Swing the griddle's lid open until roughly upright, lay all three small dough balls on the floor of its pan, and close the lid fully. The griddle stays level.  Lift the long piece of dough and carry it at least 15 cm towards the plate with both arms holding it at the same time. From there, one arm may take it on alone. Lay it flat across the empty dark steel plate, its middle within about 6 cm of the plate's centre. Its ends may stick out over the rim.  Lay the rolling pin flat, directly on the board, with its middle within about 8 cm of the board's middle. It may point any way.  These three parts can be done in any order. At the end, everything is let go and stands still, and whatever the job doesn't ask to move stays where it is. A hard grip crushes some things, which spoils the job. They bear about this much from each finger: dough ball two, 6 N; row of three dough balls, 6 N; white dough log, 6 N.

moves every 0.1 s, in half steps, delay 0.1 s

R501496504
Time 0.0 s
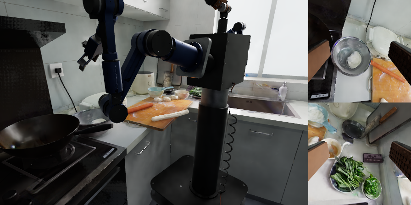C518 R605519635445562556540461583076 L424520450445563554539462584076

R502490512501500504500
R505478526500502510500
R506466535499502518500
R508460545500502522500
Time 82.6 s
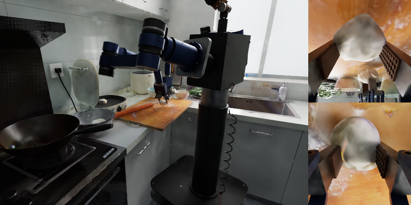C518 R528607607501600501569499572035 L520602568519588543408500540051

R500486500 L498472500
R500486500 L498470500
R500486500 L500470502
R500490500 L500482502
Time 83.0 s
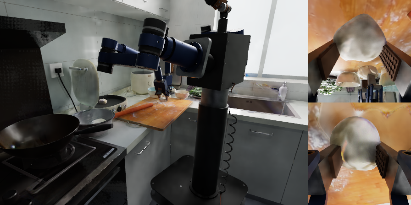C518 R528604607501600501569499572035 L520596568519588543408500540051

R500472500 L484460501
R500454500 L467432500
R498444502 L446430504
R498444502 L436440503
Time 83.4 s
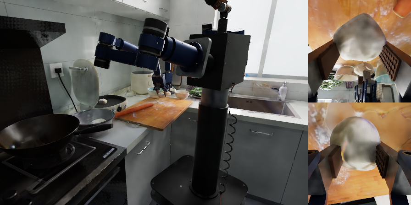C518 R528596607501600501569499572035 L514586568519588543408500540051

R498468502 L458466503
R498490500 L486490502
hold
hold
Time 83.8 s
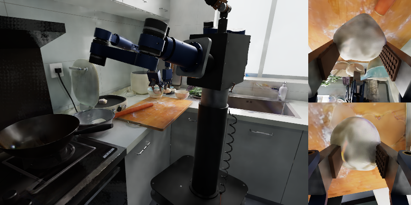C518 R528592607500600501570499572035 L508581569518588543408500540051

hold
L466504512500488500500
L375514539500458500500
L266524554498426498500
L198530536498406498500
L179532500500404502500
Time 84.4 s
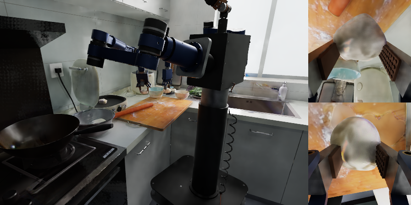C518 R528592607500600501570499572035 L465585577497589546400502491051

L214528470501418504500
L315518466500446502500
L428508484500480500500
L489504496
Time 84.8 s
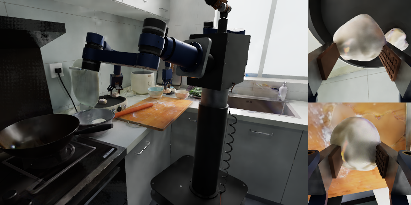C518 R528592607500600501570499572035 L423589573477588541413500451051

hold
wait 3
R498502498
R497502494500506500500
R496502489500512500500
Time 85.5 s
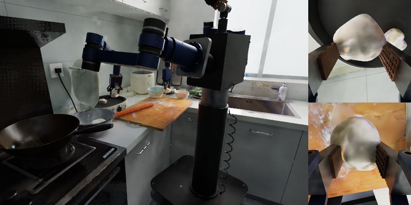C518 R528592607501600501571499570035 L424590573478588541413500452051

R493502483500516500500
R490502477500520500500
R489504472500524500500
R487506470500528500500
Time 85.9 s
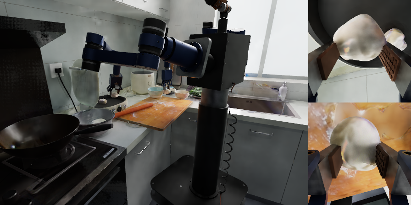C518 R526593602501600501581499558035 L424590573478588541413500452051

R486506466500532500500
R485506460500534500500
R486506456500536500500
R486506456500538500500
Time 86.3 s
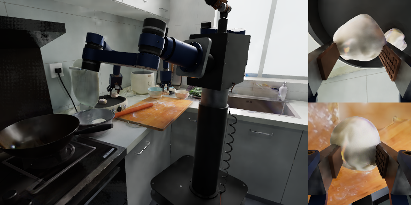C518 R523594594502600501594498534035 L424590573478588541413500452051

R486506454500538500500
R487508451500538500500
R487508451500540500500
R488506453500540500500
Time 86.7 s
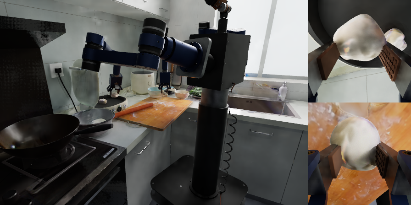C518 R521596585502600501600498503035 L424590573478588541413500452051

R490506453500536500500
R492508453500536500500
R492506457500534500500
R493506461500532500500
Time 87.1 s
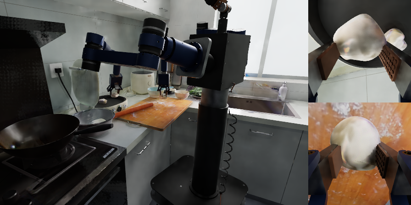C518 R519597575502600500597498474035 L424590573478588541413500452051

R495506462500530500500
R496504466500526500500
R497504472500522500500
R498504478500516500500
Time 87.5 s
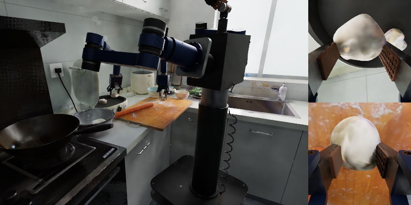C518 R518598569502600500589499454035 L424590573478588541413500452051

R499502484500510500500
R498500490500506500500
hold
hold
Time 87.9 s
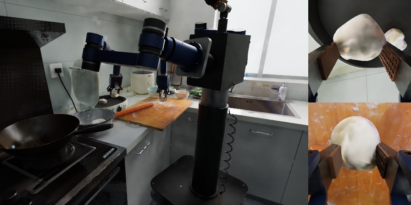C518 R517598566501600500586499450035 L424590573478588541413500452051

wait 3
R500512500 L500512500
R500524500 L500524500
R502530500 L500528500
R502530500 L500528500
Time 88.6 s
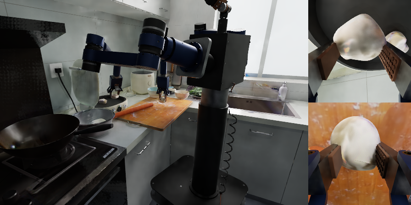C518 R517602567501600500586499450035 L424593573478588541412500452051

R502524500 L500524500
R500524498 L502524500
R500526498 L500528500
R502528500 L500530500
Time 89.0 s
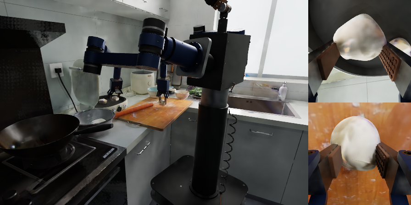C518 R517607566501600500586499450035 L424599573478588541412500452051

R502530500 L500530498
R500524500 L502524498
R500512500500500500537 L502512500500500500518
R502502500500500500537 L500502500500500500518
